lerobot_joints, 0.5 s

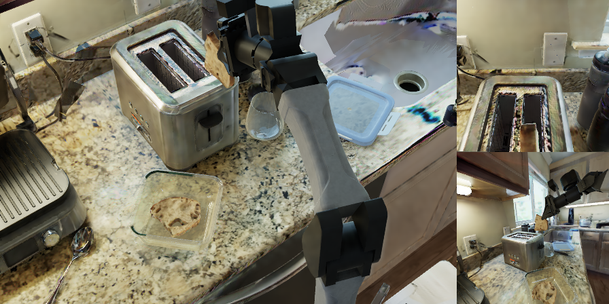R joints -21 100 115 -36 -18 -7, 476 -133 304, 94 -3 -34, -3 -100 0, 11. Camera -186 355 1025, 51 -38 -77, -60 -80 0
{"j1.pos": -21.3, "j2.pos": 99.8, "j3.pos": 115.3, "j4.pos": -36.0, "j5.pos": -18.4, "j6.pos": -6.6, "grip.pos": 15}

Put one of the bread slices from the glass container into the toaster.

{"j1.pos": -19.9, "j2.pos": 105.8, "j3.pos": 119.4, "j4.pos": -29.2, "j5.pos": -17.6, "j6.pos": -4.5, "grip.pos": 13}
